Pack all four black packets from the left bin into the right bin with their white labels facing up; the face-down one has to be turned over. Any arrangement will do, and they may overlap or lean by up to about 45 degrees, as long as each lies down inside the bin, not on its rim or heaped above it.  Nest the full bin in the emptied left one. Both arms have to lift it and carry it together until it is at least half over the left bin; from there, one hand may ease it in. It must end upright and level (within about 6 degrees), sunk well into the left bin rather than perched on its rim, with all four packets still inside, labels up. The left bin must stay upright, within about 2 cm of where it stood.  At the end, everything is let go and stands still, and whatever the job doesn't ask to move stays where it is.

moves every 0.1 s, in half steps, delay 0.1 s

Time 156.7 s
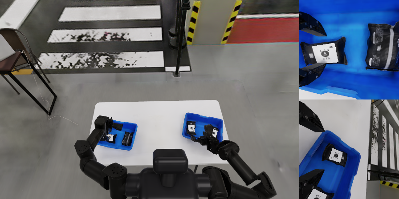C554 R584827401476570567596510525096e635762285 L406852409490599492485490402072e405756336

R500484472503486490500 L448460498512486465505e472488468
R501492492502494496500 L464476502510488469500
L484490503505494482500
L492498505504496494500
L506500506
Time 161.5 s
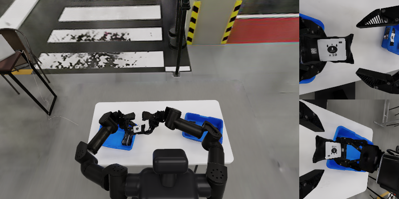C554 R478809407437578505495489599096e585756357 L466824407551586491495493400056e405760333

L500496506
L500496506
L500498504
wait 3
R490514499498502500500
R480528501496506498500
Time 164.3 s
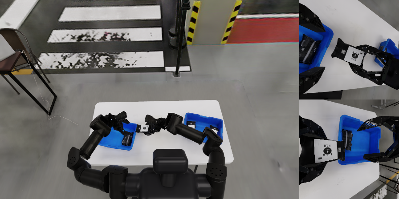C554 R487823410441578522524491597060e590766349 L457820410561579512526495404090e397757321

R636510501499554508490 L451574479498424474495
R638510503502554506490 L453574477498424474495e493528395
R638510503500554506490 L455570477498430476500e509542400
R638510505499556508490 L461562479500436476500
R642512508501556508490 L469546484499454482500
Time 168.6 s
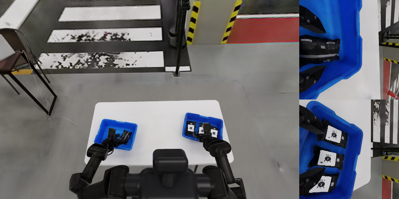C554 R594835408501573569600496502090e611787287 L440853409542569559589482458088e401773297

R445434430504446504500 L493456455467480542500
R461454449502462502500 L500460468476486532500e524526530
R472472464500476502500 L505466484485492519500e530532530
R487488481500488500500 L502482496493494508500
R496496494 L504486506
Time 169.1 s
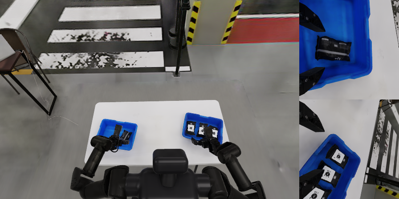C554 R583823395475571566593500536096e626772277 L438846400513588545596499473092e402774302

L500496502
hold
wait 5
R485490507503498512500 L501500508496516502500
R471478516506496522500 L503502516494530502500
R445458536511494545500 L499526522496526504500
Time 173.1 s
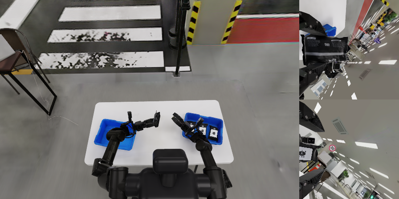C554 R534784423427462557520568571096e595794304 L512799418596493526513429431073e427786323

L605434521508512446490
L575454515505508462490
L549468511504506474490
L520484507503502488490
L508494505
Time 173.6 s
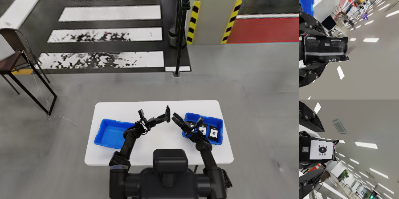C554 R534784423427462557520568571096e595794304 L532787421589458517482433428073e449788334

L498496504
L498496504
L498496502
L498496502
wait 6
R489494507500496496500
R479486515500492494500
R464476526500492494500
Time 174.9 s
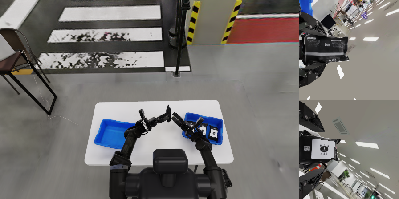C554 R533784424427462557520568570096e595794305 L533787421589457516481434428073e450787335

R452476533
R458480525 Le485492507
R471488514 Le483492509
R489496507500500500460 L502506498
R494498502500498500460
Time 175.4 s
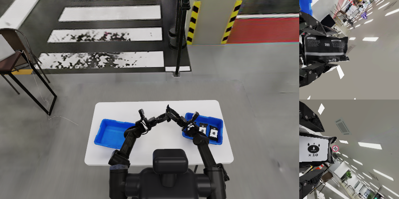C554 R525779430424464554519567571094e593792313 L532787421589457516482434427073e448787335

R496500500500498500460e510496505
R496498498500498500460
R496498498500500500460 L504500496
R498498498500500500460 L502500496e485492507
R498498498500500500460 L502500496500502500532e483492509
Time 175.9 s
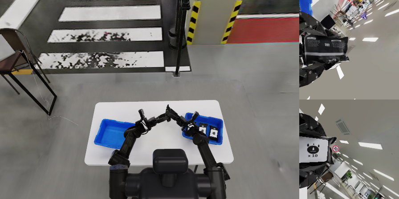C554 R525779430424465554519568571071e594792314 L532787422589457517482434427073e448786335

L504502496500502500532
L490506497500500500528
L470512498500498500513
R516510501496506494490 L458526495499494510496
R534522500491510485490 L457534489497490518493
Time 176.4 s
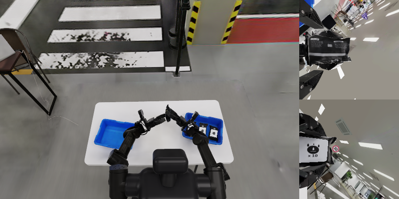C554 R524779430424465554519568571071e593792314 L531788421589458516482433428104e445786336

R572546499480522469490e570484451 L477548486493476540488
R600562499471532454490 L501554484492468556491
R621574494466536444490 L524548472494466566488
R625576492464538441490 L534548470493462572491
R633576493464540441490 L540542469492466566487
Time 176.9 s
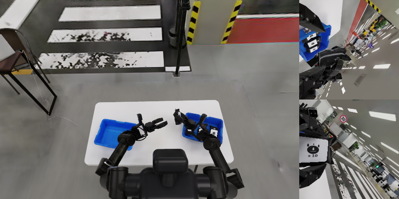C554 R547796431436509576561567543071e610787301 L528803419591503542533433434089e430789320

R575540493480522467490 L530526472495478544491
R577540495478522464490 L536528470493476546494
R611570495467534450490 L536548476490468557491
R580538499480524465490e506494506 L542522469493482542493
R574538501480522465490e493502520 L542524471493480546494
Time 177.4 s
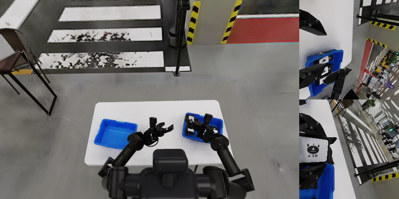C554 R573812430471550582590542507071e619780298 L534813415563546563578458453075e436792318

R600560499471532454490 L532546478490468561500
R614562502469536450490 L559542462490470561500
R574548501476524466490 L546532469491480543500
R546532501483514479490 L532526476494490530500e552482538
R524514502493508489490 L511518489497496516500e508484533
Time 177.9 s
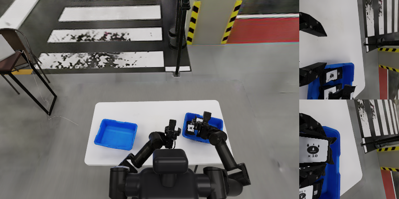C554 R595825429511570570597507478071e617781306 L541820411520569570597495477072e461793325

R506506502 L509510491
L501510492
L501510490
L501510490
L503510490
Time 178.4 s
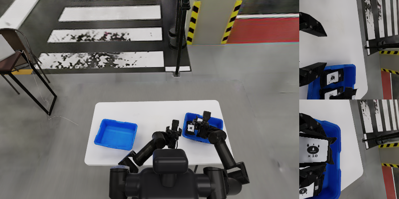C554 R596827429514571569597503476071e616781308 L542821411516570570598500478072e462792328

L500506494
L500504496
hold
hold
hold
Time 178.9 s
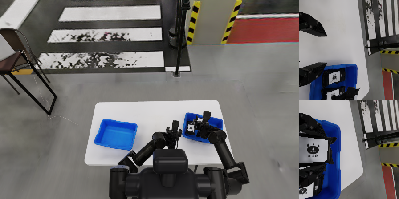C554 R596827429515571569597504476071e615781308 L542822410516570569597500477072e462792328

hold
R508514499499510492490
R514528499499518484490
R508560501497518486490
R512580503497518488490 Le483488521
R510584503497510492490 Le478486527
R502576502
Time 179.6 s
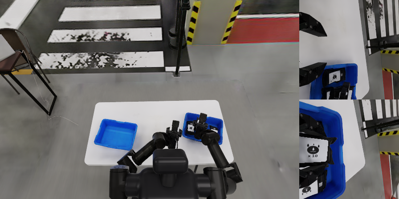C554 R600836430531569565593493463071e609786309 L542822409517571569597499478072e460791330

R506548502
R502530498
R502510500500502500518 Le482486523
R500504500500502500518 Le478484527
R500490498500500500516 L496500504
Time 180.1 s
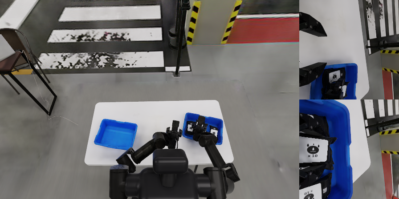C554 R600847431533569564592492462076e606787310 L542822409516570569597499477072e458789332

R500480498500500500507
R502450496
R502430494
R508412497502494494500 Le485484521
R510410495501488490500 Le482484523
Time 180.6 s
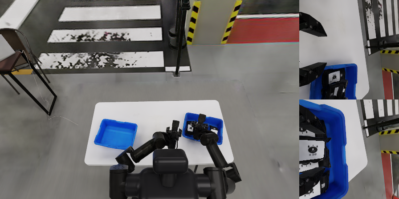C554 R600838429532570564592491463088e609785309 L542822410516570569597500477072e457788334

R527428490501474478493e551468485
R535450486504460466493e570454471
R548484471501448454490
R546500465500438448493
R547510461500434446491 Le489486519
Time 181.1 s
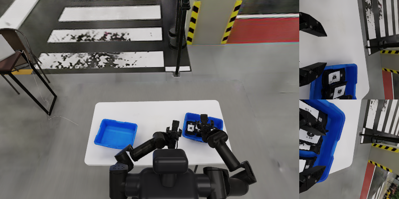C554 R608824427527559576594466494080e625773304 L542822410516570569597500477072e455787336

R543512459500434446494 Le487484519
R545516457498436446492
R547518457498436446494
R555518458498438444492
R559520456498438444494
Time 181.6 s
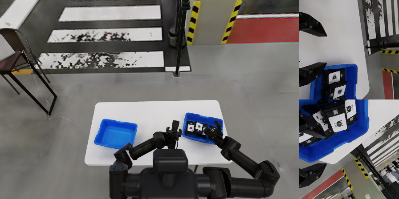C554 R619825419504549587555426539069e641747296 L542822410516570569597500477072e453785338

R557516460498438446492 L510508499497500492489e489490511
R563514460500440446494 L518516497493502485489e485492509
R563510464500440446492 L538534497486506471483
R567512464500440446494 L556546496481506457488
R566506468502440446492 L554554496479506452490
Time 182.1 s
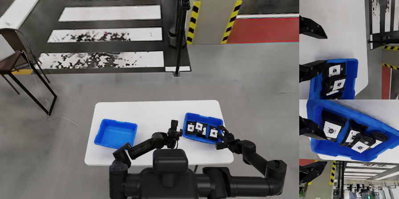C554 R629827410480552583493415552060e644734296 L546825409526571565596488476060e452784339

R568500473504440446494 L554554496479506452494
R557502482505444452495 L538540499484504465500
R553506490505450456500 L524528498488502477500
R532520502504464470500 L516508499495500488500
R519528517503478480500 L508500501e495492512
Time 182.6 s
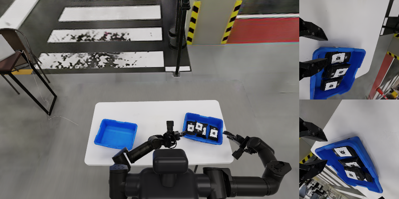C554 R643833401464566566429434527051e643739299 L558836408552567553585452477050e451788334

R501530520503490492500 L506496500e493488518
R497524518
R497512508
R500504502
R502496502
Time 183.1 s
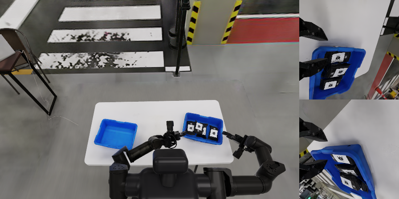C554 R644839404463567564424439521051e640747303 L558836408552567553584451477050e450787335

hold
hold
hold
hold
R495506510 L508508507
R491514519 L517518515
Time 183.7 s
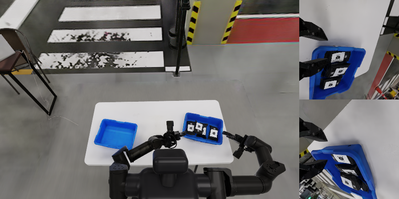C554 R644838404464567565424439521051e640747303 L559837409553566553584451477050e451787336

R480530533 L528528524
R479536539 L532536530
R482530533 L524532526
R488520525 L517524519
R495510512500500500460 L509512509500500502460e511486519
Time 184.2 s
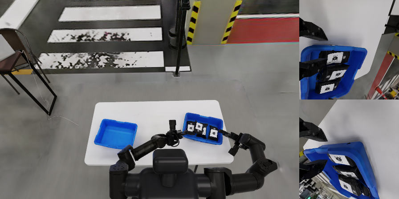C554 R640845411464567565424439521051e636754309 L565844414553566553584451477050e458785338

R498504504500498500460 L506502502500500502460e499486518
R502500500500500500460 L500498502502502502460
R500500500500500500476 L498500502500500500477
R496500502500500500483 L500500498500500500482
R496500502500500500483 L500500498500500500482
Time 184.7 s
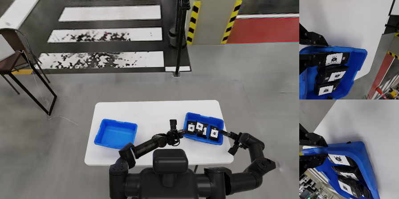C554 R640846412464567564424439521018e635755311 L566844415553567553584451477018e460783341

R496490502500500500483 L500492498500500500482
R496482502 L500482498e489490513
R480462501 L484464499e471486516
R468446506 L470448500
R435438506 L442444498
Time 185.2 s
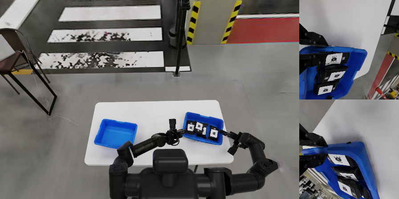C554 R637843411464568564423440522017e637752308 L563840415553567552584451478018e454782342

R416436502504498502490 L418442494
R396436501 L402442493
R392438501 L396446491
R388440500502496500490 L392450491
R388440500 L392450491500498500490e412482464
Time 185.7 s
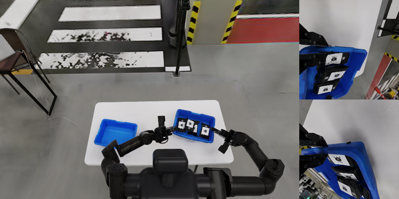C554 R615829411463568564424439521017e642743300 L541826414553566553584451477018e433778340

R384450502 L388460490e413480456
R380460502 L384472490
R374474501504498500490e488550499 L376484492
R369482503e480572503 L374492491
R369486503504498502490 L372498489500498500490
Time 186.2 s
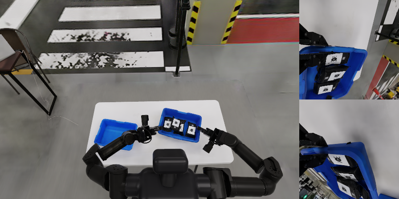C554 R585822409463568563423440520017e641745300 L511819412552566553584451478018e410769329

R369486503 L372498489e430448437
R367488503 L372500491e438444438
R368490501 L370500491
R366488501502498502490 L370500491500498502490
R366488501 L370502489
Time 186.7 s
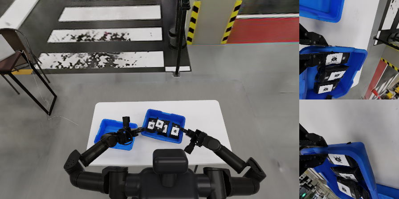C554 R552822408463568563423440519016e630766304 L478819410552566554585451479018e393753315

R367488503 L370502491
R366488501502498504490 L368504491498498500490
R366488501e403566536 L370504491
R366490501e398560533 L370504491
R366492499502498502490 L368506489
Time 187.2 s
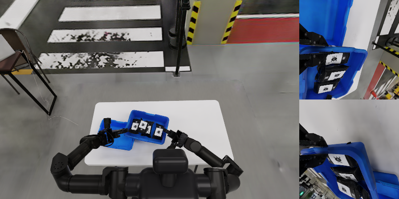C554 R520822407462568563422440519016e609783314 L445818408551566555585451480018e385735306

R366492499 L370506489500496500490
R366492499 L370506489
R366492499 L370506489
R366492499502498502490 L368506489
R366492499 L370506489
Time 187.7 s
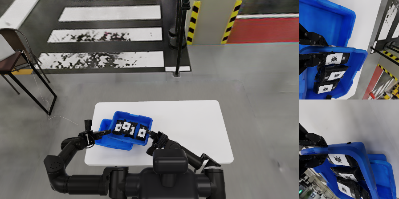C554 R487822406461568563422439517016e583791322 L412819407551566556585451481018e384727304

R378494500 L380506490
R388492500500498502490e417478538 L392504493498498500490
R420492505e447474541 L424502495
R447488508 L450500499
R474490506 L478500501
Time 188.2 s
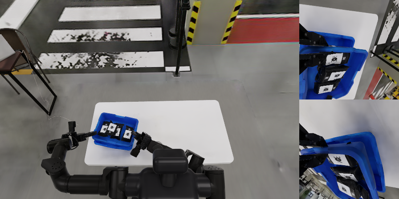C554 R462822405460568561422439517016e563789328 L387819404550567555585451482018e384731305

R491488507 L494500502
R498490506
R498490506
R498490506
R498490506
R498492504
R498494504
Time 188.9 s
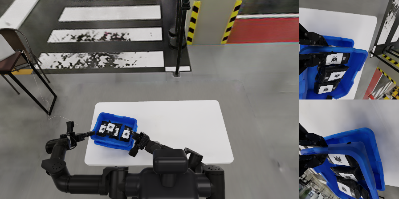C554 R459822405460568562422439516016e561787331 L384819404550567556585451482018e385732306

R498494504
R500494502
R500496502
R500496502
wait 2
R500504502498500500490 L502510498498498500490
R500512504496498498490 L502520498494498498490
R500528506494496496490 L502540498492496495490
R497540508492496493490e500480528 L502550500492496495490
R498550502494498496490e501484520 L502550500496498496490
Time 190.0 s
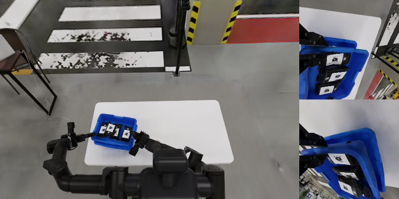C554 R459825406460570559422440517017e561786333 L384825404550568554585449486018e386737307

R500552502 L504546504
R502552496 L504542502
R502546494 L506536502
R500532496 L504522502
R500524496 L504512502
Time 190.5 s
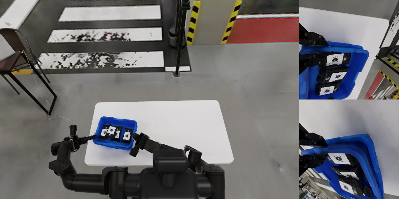C554 R458834407460571558421441518018e561785335 L384835404550568553585448487018e388745310

R500514496500498498525 L502502504500500500525
R500510494498498498525e503490512 L504500502500500500525
R507504486498498496528e511490515 L498492498500500500527
R517504481498498494515 L485490491500498502515
R530490466496500494522 L466470476500498502522
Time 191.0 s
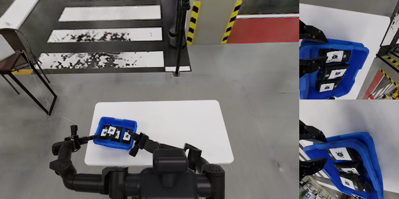C554 R457833408458569559422439517041e562783337 L386836404552567553583447485039e388746311

R535470454496500494517 L458448469502498502518
R538450446496498496520 L450426465502498504520
R540440445496498496512 L453420461500500502513
R533454456498500496507 L462436469500500502508
R522472467e523490510 L473456482
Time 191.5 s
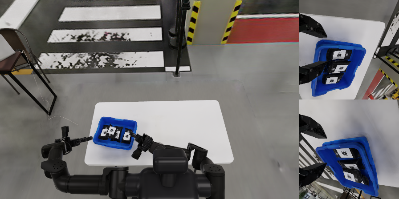C554 R464818398459570558422440517068e571783337 L376822394551568552584447487068e385732305

R517498481e515490511 L489478491
R513514491498498494500 L492488501
R513524493496500494500 L496496504
R513524493496500494500 L496494506
R511524493496500494500 L496494506
R511524493496500494500 L496494506
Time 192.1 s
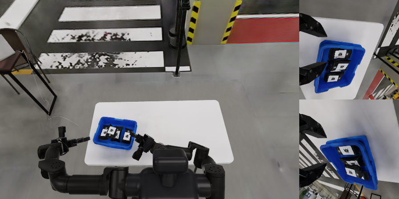C554 R465813396458569559422439516069e573782339 L374818392551568552584447487069e384728304

R508520495496500496500 L496496506
R506512496 L496496504
R504506498 L496498504
R502504500 L498498502
hold
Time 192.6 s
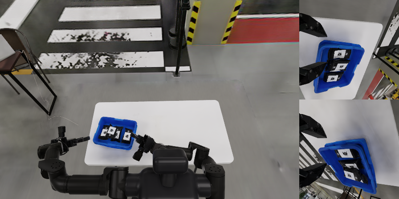C554 R467816395460571558421441517069e574782339 L374818392551568553584447487069e384728304

hold
hold
hold
hold
hold
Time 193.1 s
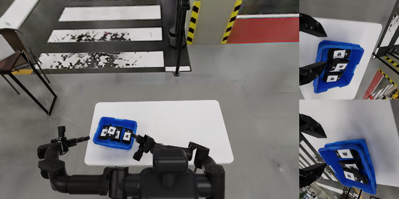C554 R467816395460571558421442517069e574782339 L374817393551568553584448487069e384727303

hold
hold
hold
hold
hold
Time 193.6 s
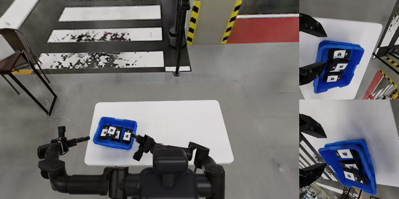C554 R467816395460571558421442517069e574782339 L374818393551568553584448487069e384727303

hold
hold
hold
hold
hold
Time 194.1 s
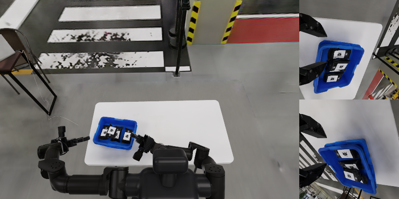C554 R467816395460571558421442517069e574782339 L374817393551568553584448487069e384727303

done
